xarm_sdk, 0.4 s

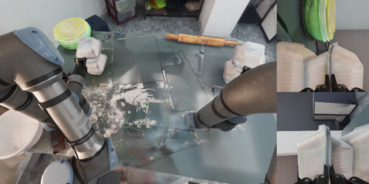R 624 -432 171, 94 -32 -14, -14 4 -99, 5. L 572 431 173, 95 23 -19, 19 5 98, 7. Camera 65 -25 781, 49 15 -86, 19 -98 -6
right.set_servo_cartesian([624.2, -431.8, 171.1, -98.2, -0.5, -108.9])
right.set_gripper_position(53)
left.set_servo_cartesian([571.5, 430.5, 173.3, 101.1, 0.2, 103.7])
left.set_gripper_position(63)

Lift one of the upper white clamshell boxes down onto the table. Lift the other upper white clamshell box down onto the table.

right.set_servo_cartesian([624.3, -431.7, 206.7, -98.1, -0.4, -108.9])
right.set_gripper_position(0)
left.set_servo_cartesian([579.7, 432.4, 202.5, 101.0, 0.0, 103.7])
left.set_gripper_position(0)
